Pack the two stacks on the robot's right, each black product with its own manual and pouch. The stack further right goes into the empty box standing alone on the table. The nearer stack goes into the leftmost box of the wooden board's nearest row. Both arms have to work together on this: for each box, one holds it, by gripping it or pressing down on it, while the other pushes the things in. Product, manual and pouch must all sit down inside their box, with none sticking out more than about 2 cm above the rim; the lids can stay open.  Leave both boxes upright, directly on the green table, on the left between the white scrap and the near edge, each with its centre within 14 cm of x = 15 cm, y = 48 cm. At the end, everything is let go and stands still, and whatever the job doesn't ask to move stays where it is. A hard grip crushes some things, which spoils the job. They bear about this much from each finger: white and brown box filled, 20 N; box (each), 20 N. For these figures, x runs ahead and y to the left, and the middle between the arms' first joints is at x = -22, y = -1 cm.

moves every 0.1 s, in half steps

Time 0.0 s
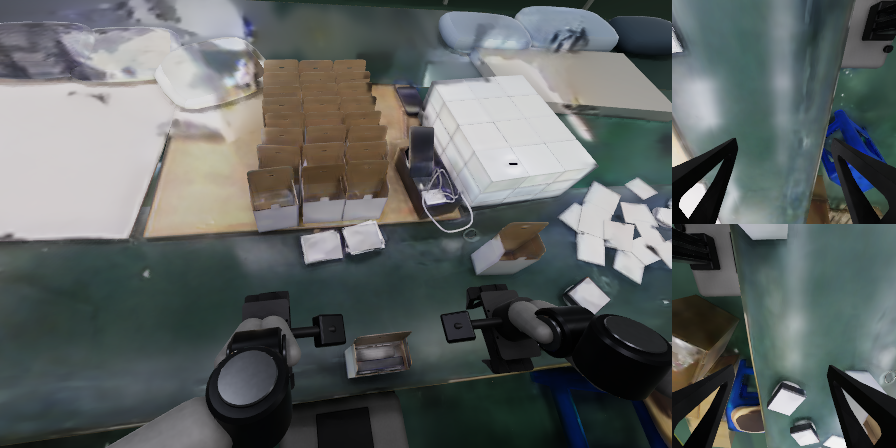C559 R576640270501600499490501599089e636551225 L483637263498600505514505401089e437551201

L497500509502494498460
R503500504 L495498517506490497460
R503500504 L490500538513478492460
R503500504 L484502551516466487472
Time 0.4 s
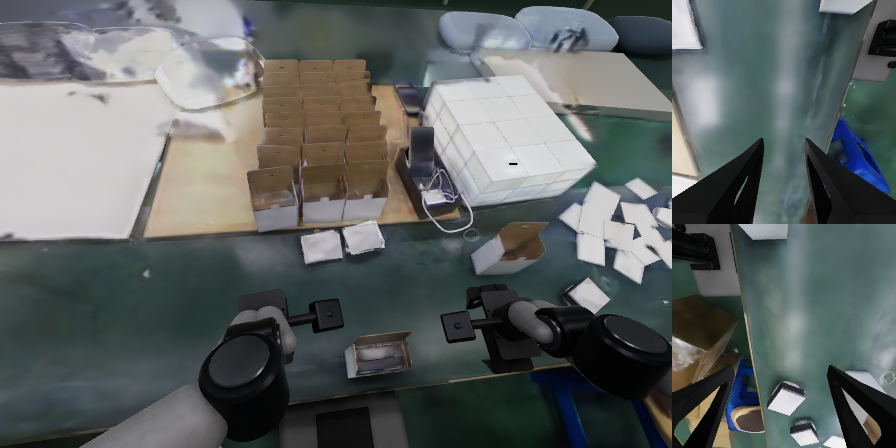C559 R576640270501600499490501599089e636551225 L483636267501600509522509403038e436552201

L477504567520454484487e499526518
L480508572521448482500e500536522
L478500585524448484500
L480502585525448481500
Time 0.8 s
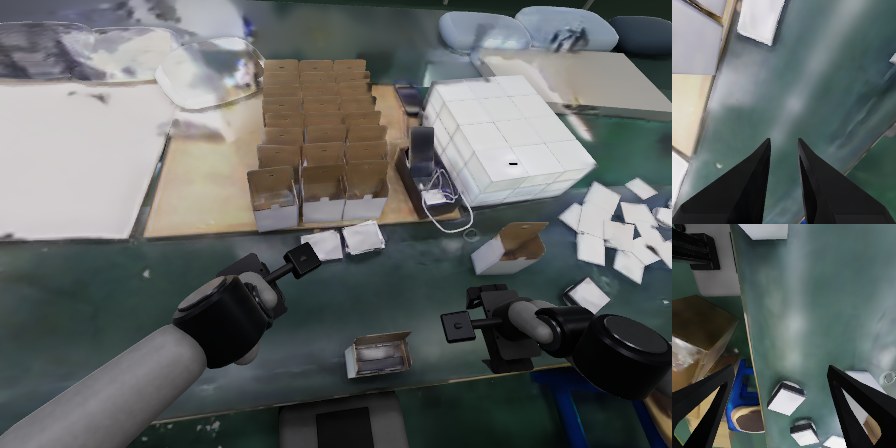C559 R576640270501600499490501599089e636551225 L478634287507595531560521423025e436562205

L481512576523448480500
L480514572521448480500
L483510576521448478500
L483506580523448478500
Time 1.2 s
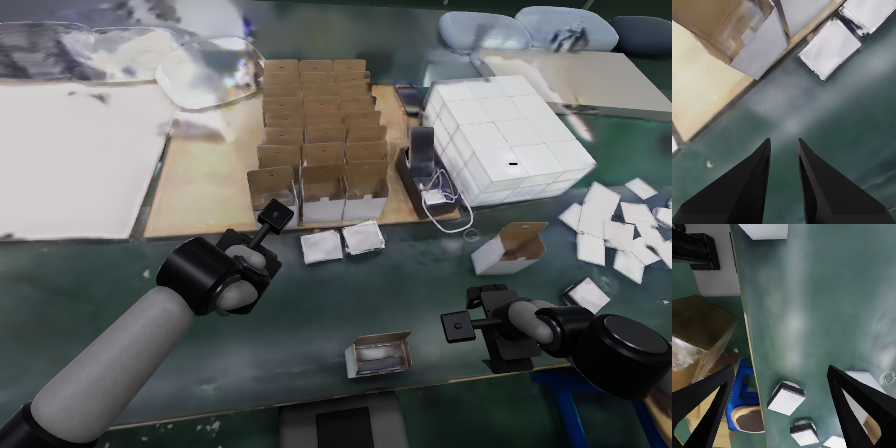C559 R576640270501600499490501599089e636551225 L473634301505589546585521451025e438576209

L486506582525446479500
L488504583525446479500
L500524573522446474500
L511528573521452470500
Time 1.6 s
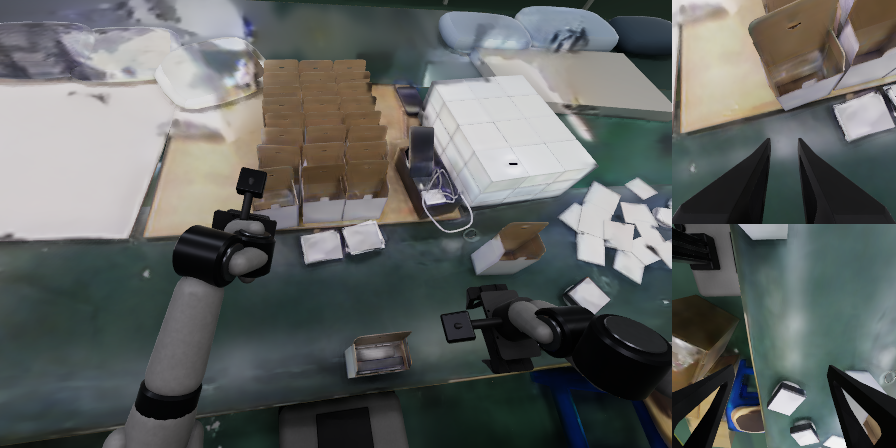C559 R576640270501600499490501599089e636551225 L467634319494578562599514491025e458609215

L494504572523454478500
L491490568522460484500e614532547
L504494548514474487500
L507500529509486490500
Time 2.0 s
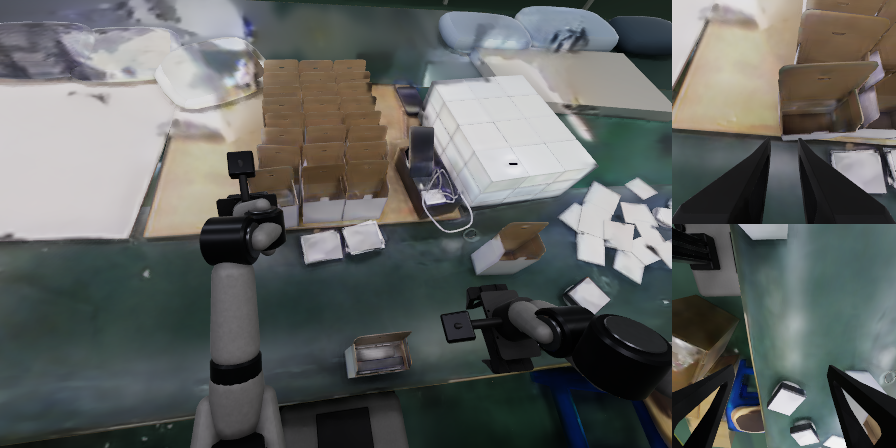C559 R576640270501600499490501599089e636551225 L466634332485571569598500521025e480617223

L498498514506492497500
L491496506e515502506
L496496503e511502502
hold
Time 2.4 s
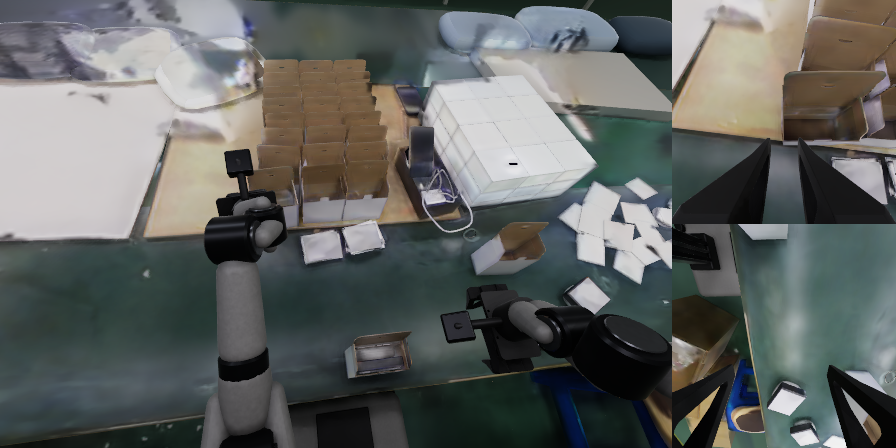C559 R576640270501600499490501599089e636551225 L465635333483570569597500524025e482618224

hold
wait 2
L497510509496500499500
L495524517491500497500
L493540530487500496500
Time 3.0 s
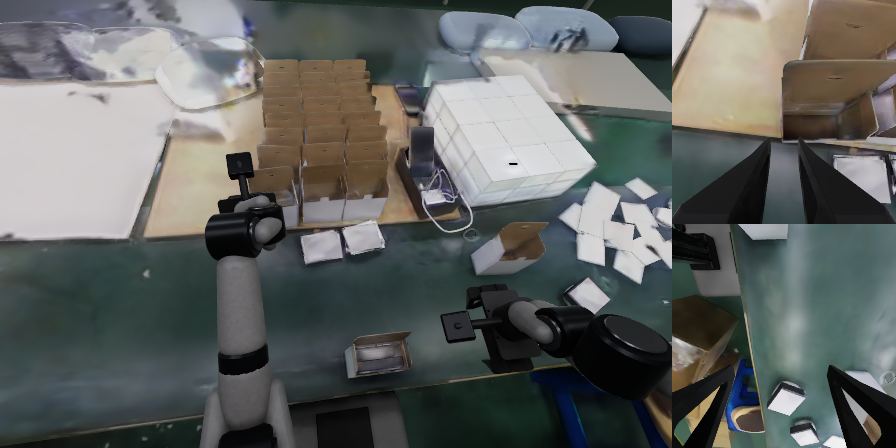C559 R576640270501600499490501599089e636551225 L464640334484574565597499524025e483615227

L491540540485500496500e516460548
L489540544485500496500e522450557
L498538545485502494500
L501528538489502496500
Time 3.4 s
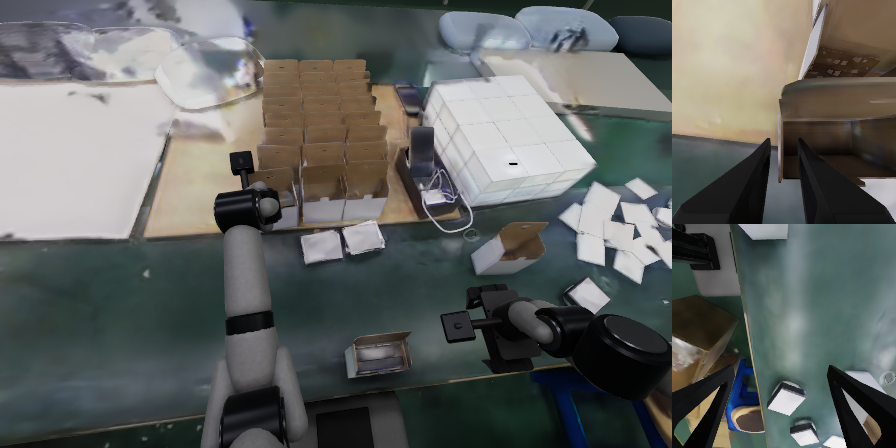C559 R576640270501600499490501599089e636551225 L462650341487581557597499524025e484607236

L493518532492500499500
L497512517496500499480
L501498508500500500480e516490511
L501498504500500500492e517502503
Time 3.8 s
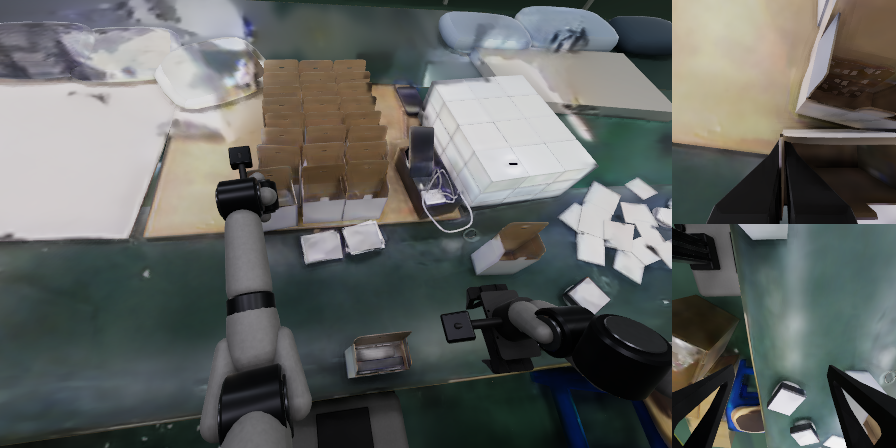C559 R576640270501600499490501599089e636551225 L461652345486583554597500525002e485600241

L509500503
L507498503
hold
hold
L499490494
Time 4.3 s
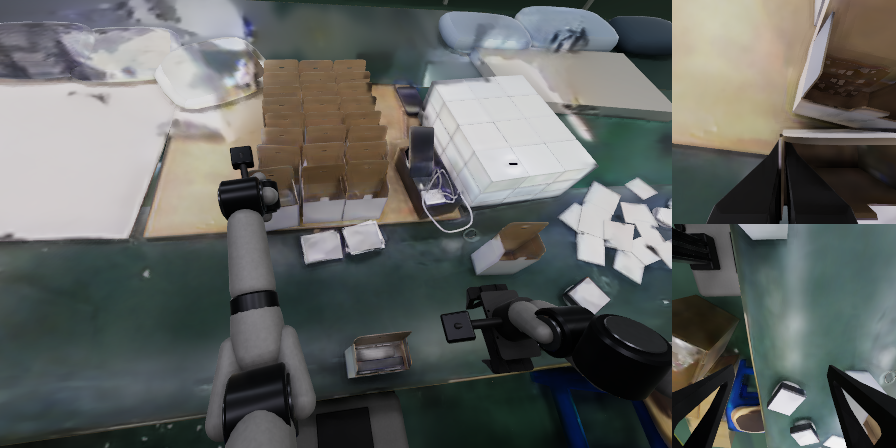C559 R576640270501600499490501599089e636551225 L462652345487583554597499524002e486600241

L498478488
L496460466
L496454444
Re490482504 L495468414500514502500
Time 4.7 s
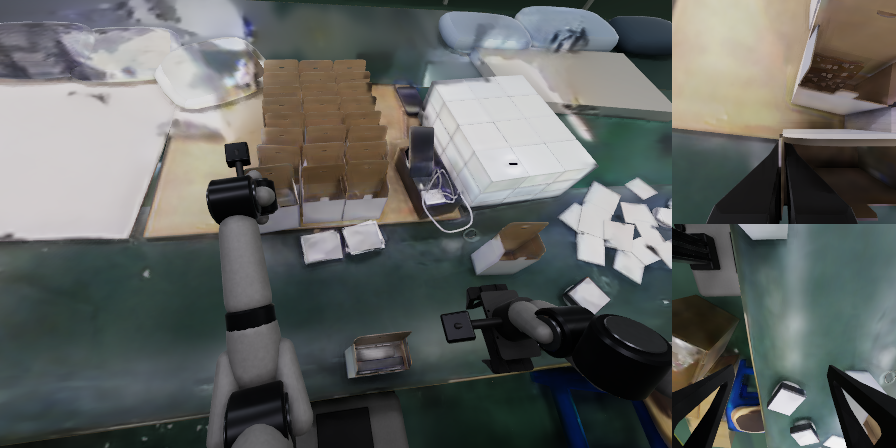C559 R577640270501600499490501600089e636551225 L463642337489583555598498522002e484607235

Re490478504 L504482392498528502500
R497496507 L506504408496546503500
R497496507 L506514438499558504500
R499504496 L504510455499564504500
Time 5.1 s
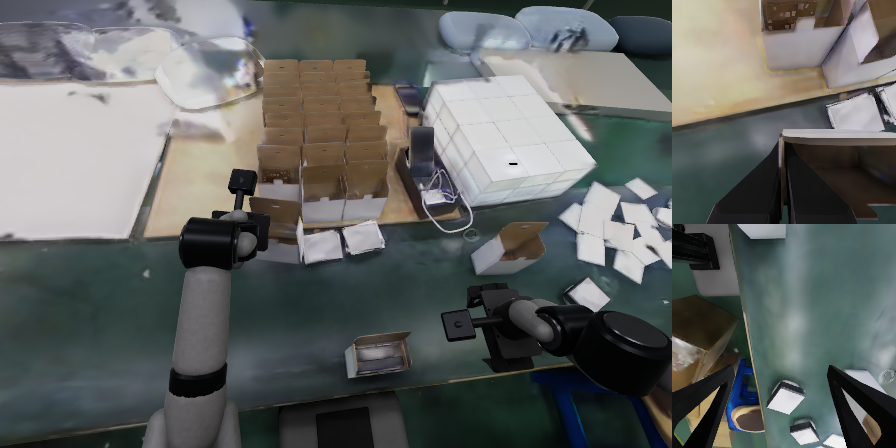C559 R576639270501600500490500600089e635549225 L467643322507583555600497492002e468613220

L499502458501562506500
Re490480504 L503498459501564504500
Re489478504 L505498461501564504500
R501496504 L505498461501564504500
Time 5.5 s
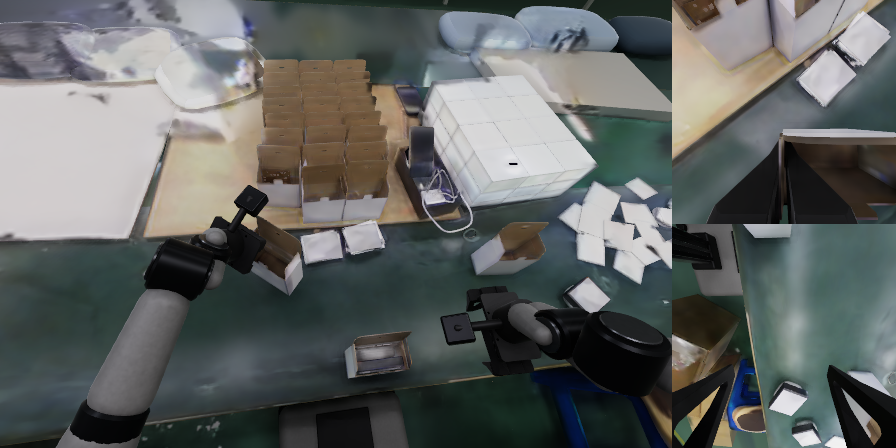C559 R577640270501600499490501600089e634547225 L471644313534582545582497443002e445598208

R499496504 L508496462503564504500
L505498461503564506500
R502502498 L503502461501564504500
L505504461499562504500
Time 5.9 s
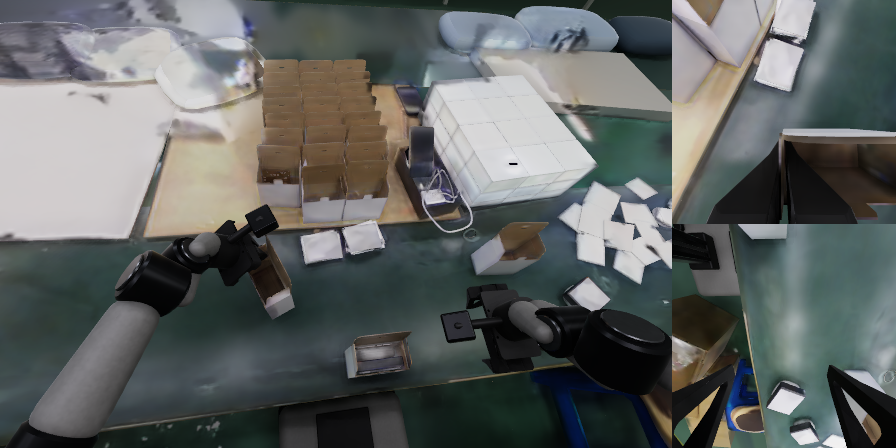C559 R576640270501600500490500599089e634546226 L474644305551582526547499412002e439588205

Re490484504 L510502462501562504500
Re490482502 L514500461502564502500
R501496504 L512504461500564502500
R499498504 L512506461500564502500
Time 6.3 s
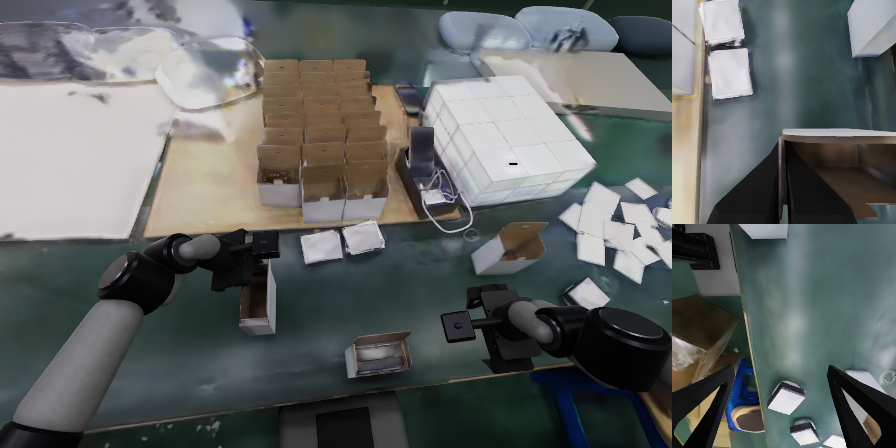C559 R576640270501600499490501600089e633545226 L476645297556582504508500400002e438586205

L520502464502566500500
L523502466500564500500
L521502466500562500500e517486542
L518506475502550500500e515478540
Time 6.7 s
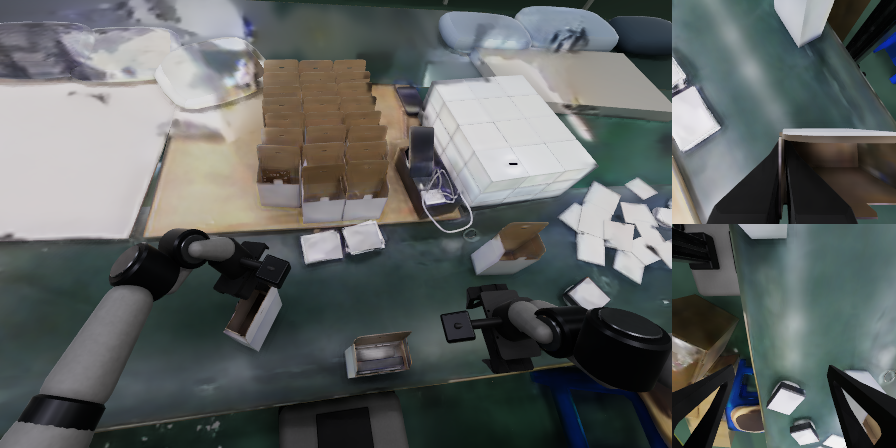C559 R576640270501600500490500599089e632544226 L481648287552582476459499409002e442587212

Re492486501 L508504486502538502500
Re492486501 L504516497504522501500
R501496504 L506534499502512500500
R499496504 L502536500e512488522
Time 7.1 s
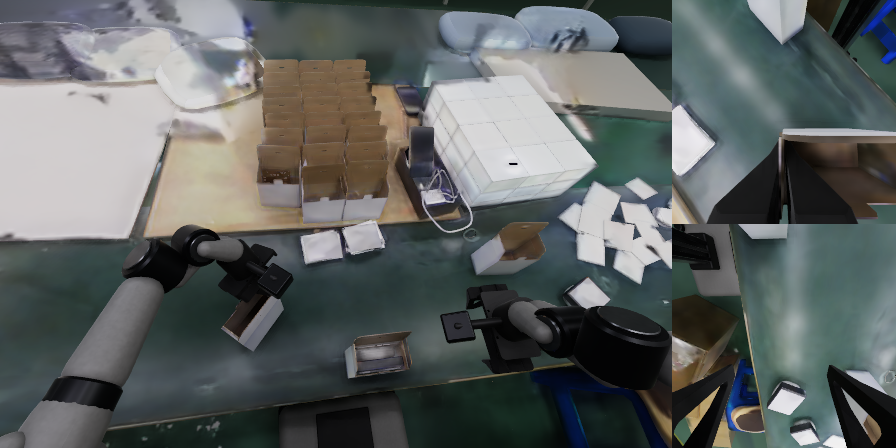C559 R576640270501600500490500600089e632543226 L481652286548582470446500416002e445587216

L502534498e510480523
R502502498 L501508508502500502516
L499500508502500502516
L499492504502502500509
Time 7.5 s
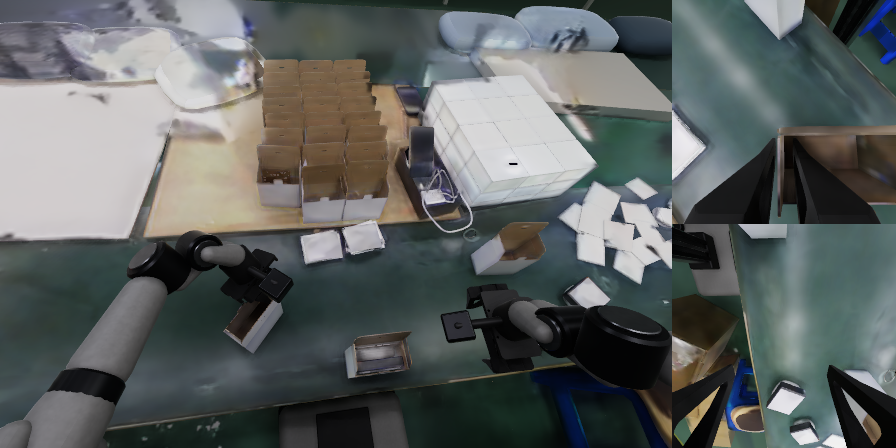C559 R577640270501600500490500599089e631542226 L481655286548582469446500416016e446584219

L491480510e503466516
L477454520e502448522
Re492488501 L463426535
Re492488501 L457424524507486493540
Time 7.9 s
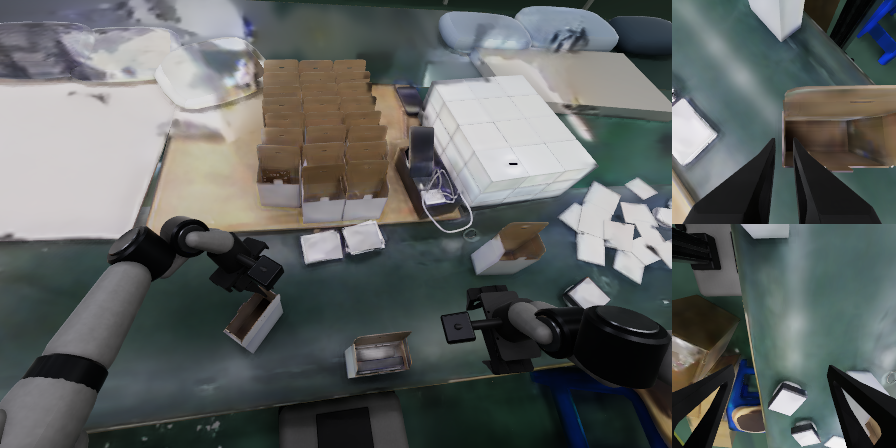C559 R577640269501600499490501600089e631542226 L477645289551581471447502415024e445577220

R499496504 L457446497506474485540
R499496504 L448478466503458479540e457452436
R501502496 L453498449503448471529e456452422
R501502496 L452500445505446471517
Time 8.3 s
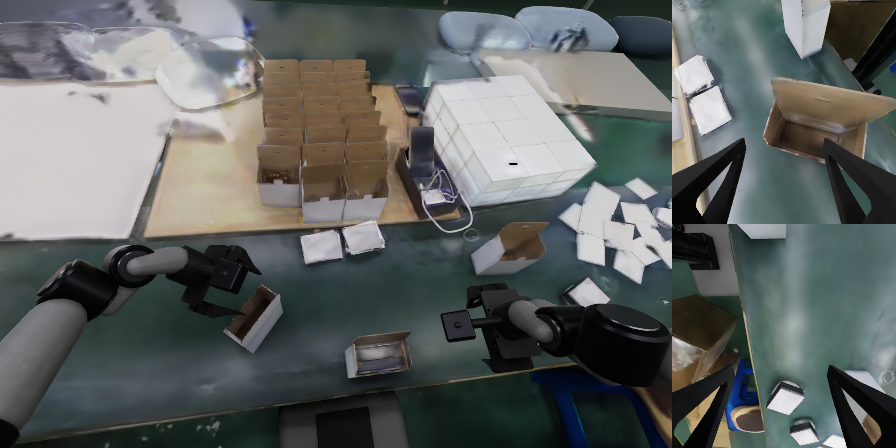C559 R576640270501600500490500600089e631541226 L471640285568572489472511405073e438569211

L451492452507448470506
L456494447505448469500
L460500444505448469500
R513506504499504494500 L458500444505448469500
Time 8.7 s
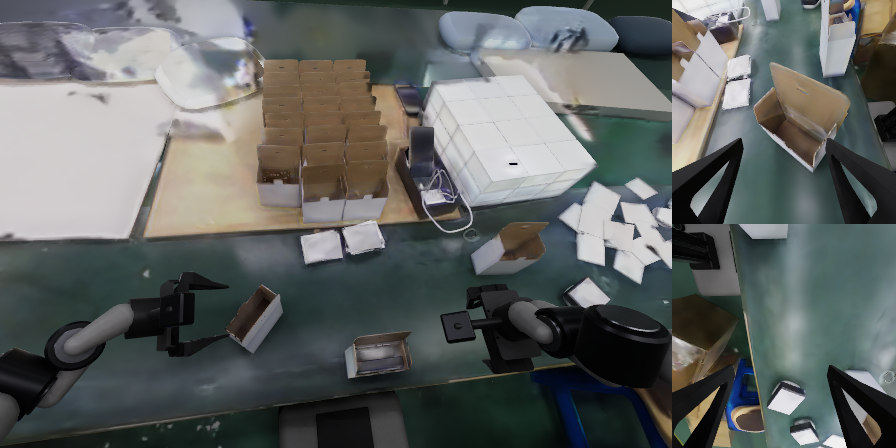C559 R576640270501600500490500599089e631541226 L462638277581554522514518403079e433562196

R526512510498508490500 L458496446505448469500
R558524520496520476500 L467506449505448469500
R584536526494530465500 L475518451505448469500
R603548531491536457500 L497550460506450466500
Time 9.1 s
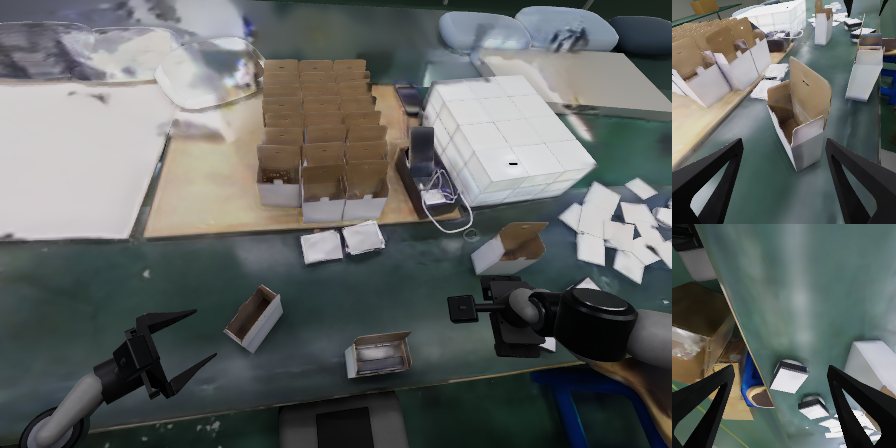C559 R590645276520598497507502600089e627544233 L454640267574531559558514420079e433562189

R609554532490538453500 L514578465506450466500
R603550533492536455500 L530592473504456467500
R586544526491532461500 L536594475503462471500
R556530517494520475500 L526564487503474481500
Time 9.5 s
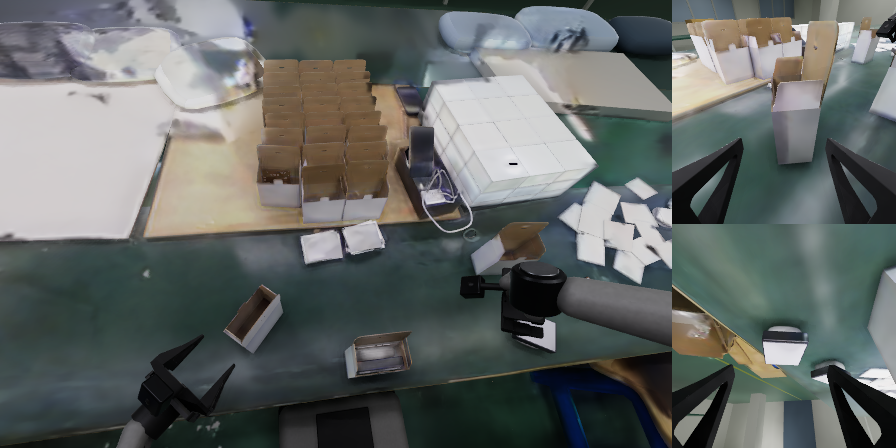C559 R611653284546588485531500595089e619553243 L458656262557515581581502442079e434577188

R534520508497512484500 L523540490502484487500
R514510500497506492500 L510512498503494495500
R506506497e489502508
R501502496 L503496504
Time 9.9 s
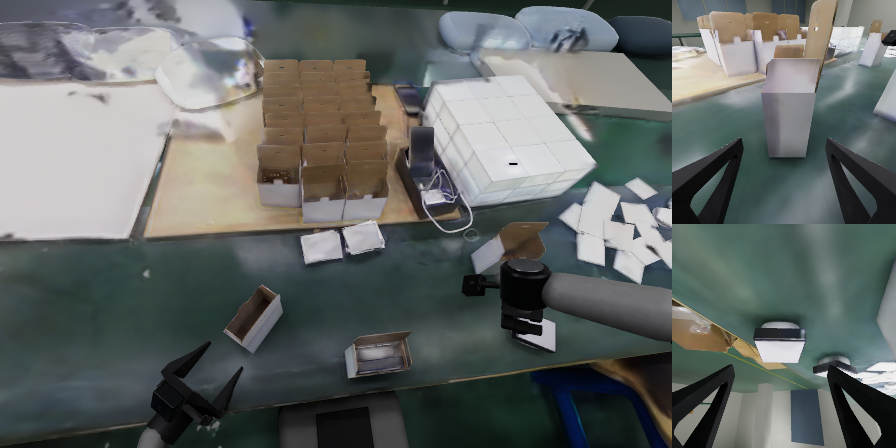C559 R614656283550585481535501594089e616555245 L459660261553513584584499446079e436582188

L504498501
R499498504 L502498502
hold
hold
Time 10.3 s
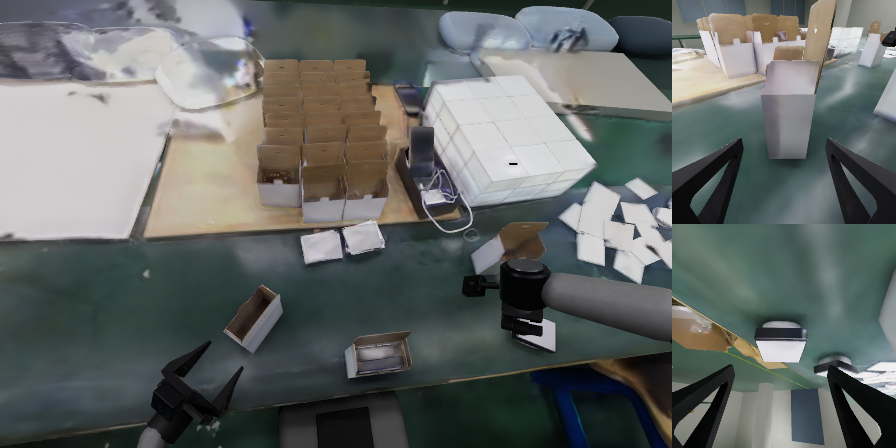C559 R614655283550585481535501594089e616555245 L460660261554513583584500446079e436583188

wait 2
R506508499 L508502509
R510518496 L513502518
R521538490 L525504536
R529554481 L531502551
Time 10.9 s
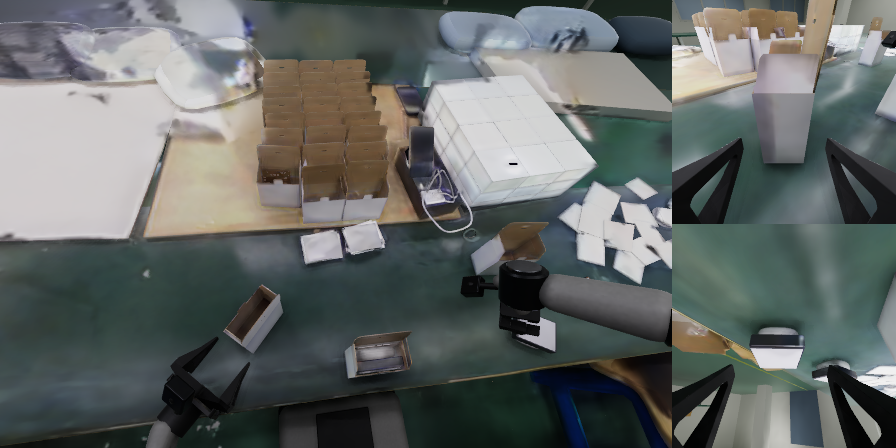C559 R615660284549585482535500594089e616558245 L463662265554514583584500446079e436584189

R536560475 L536500559
R535558480 L538500558
R526546487 L532500545502498498500
R520532488 L522496535
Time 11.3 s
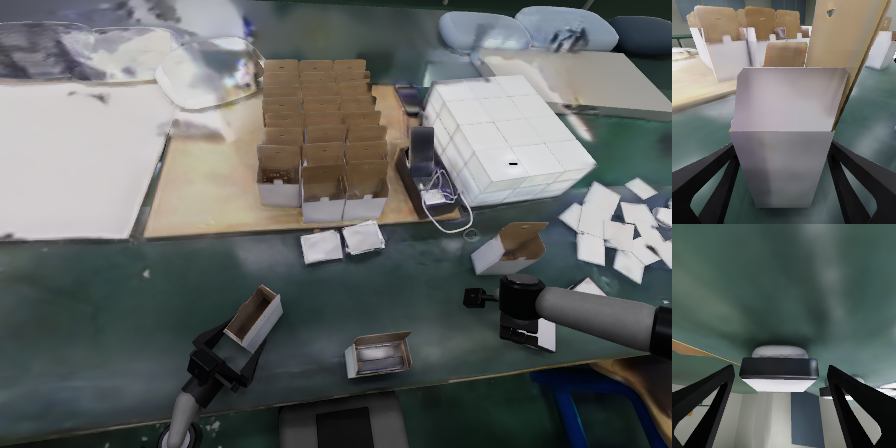C559 R621670281549585481535501594089e618564244 L469662274553513584584500446079e438588192

R511516494500500500470 L511498516500500500469
R506506499502500500470 L504496510500500500469
R504502499502500500483 L501496506500500500483
R504500499502500498490e494496503 L501498504
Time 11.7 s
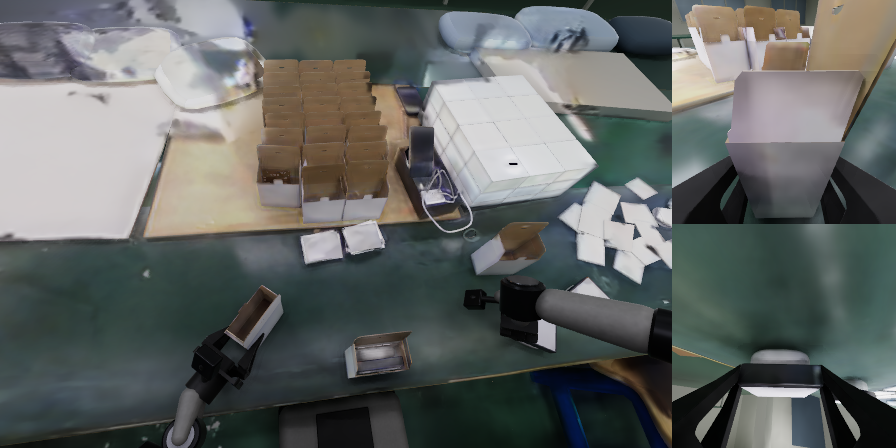C559 R622671280549585481535500594070e619565244 L470662275553513584584500446051e438588193

R506486499502500498490e496484503 L504484510
R504474497500500498490 L505472515
R498436500500496500490 L516444532504500501500
R492406499498492502490 L521428541505502505500
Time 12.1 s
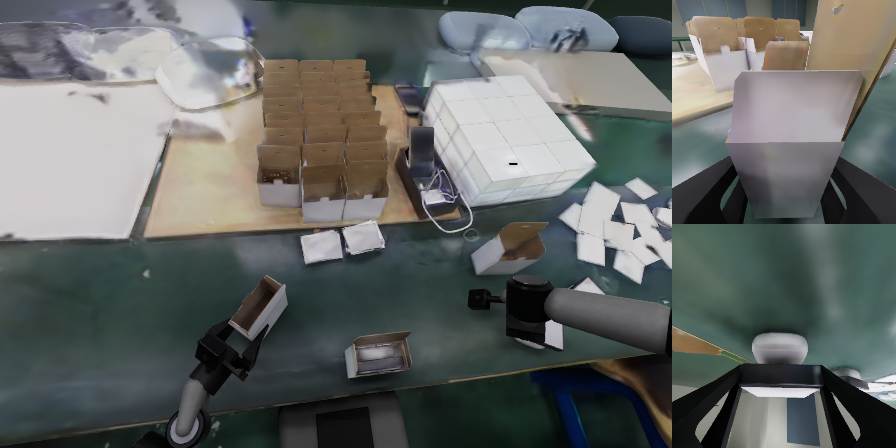C559 R622666280550585483532500595070e619560243 L472657278553512584584499446051e437585193

R477396496497470505490 L548418565514508512500
R465398496495450507490 L565422580521512517500
R454412490493438509490 L578430586523514516500
R455416498495438509490 L589426590525516516500
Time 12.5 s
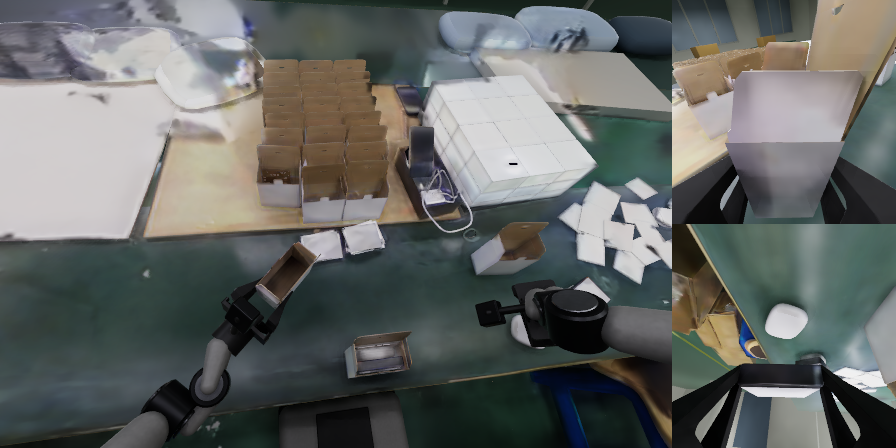C559 R614646277549587497494507600070e620538234 L486642294560508580578517440051e438582200

R457420495495438507490 L596430585530518519500
R456422491495438507490 L603436578534520523500
R456424491497438507490 L615450566539524526500
R456426493497438507490e526458406 L617462555542526529500
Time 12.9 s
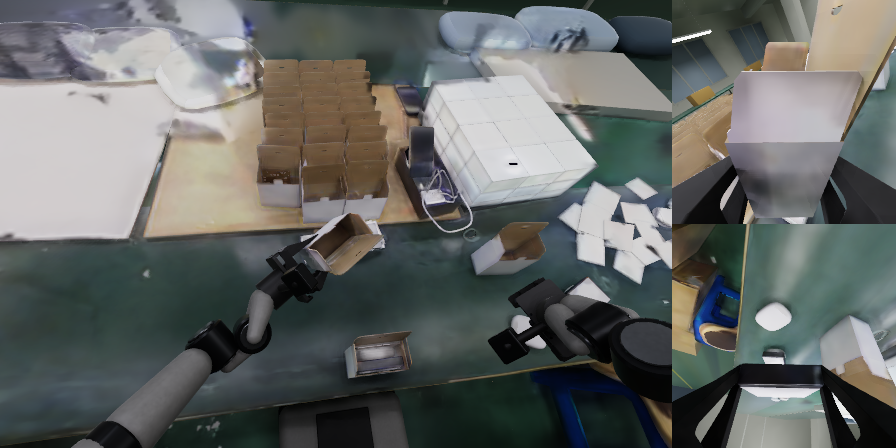C559 R604632275541590515449510585070e622524220 L508631308572501570562546436051e444587211

R456432491495438507490e531476407 L627474541544528531500
R458440489493440507490 L629482531546528533500e557552549
R458446491495440507490 L628488523546528533500e561552546
R454452494495438509490 L627494517544528533500
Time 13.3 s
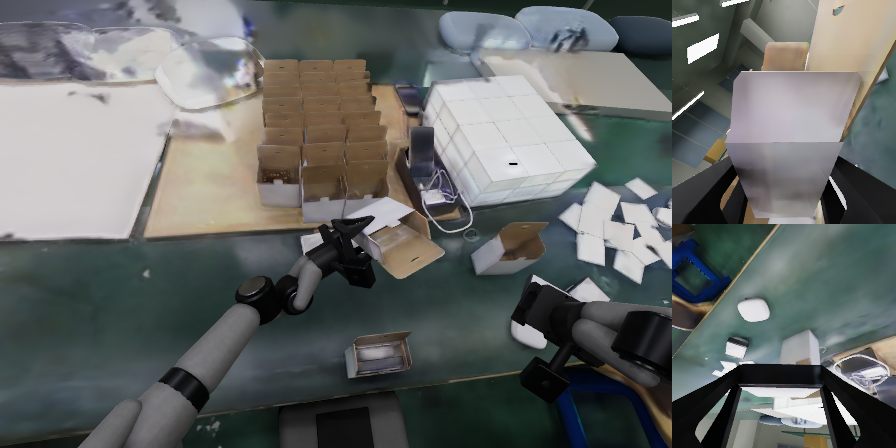C559 R594621273527593525415510552070e626520205 L532627315584499554534579449051e455595222

R450462494495438509490e520508462 L617504508538526530500
R451466496495438509490e517510479 L603494511537524524500
R452474494494438511490 L567482515527518516500
R451484486490436510490 L544484509515510507500e531514517
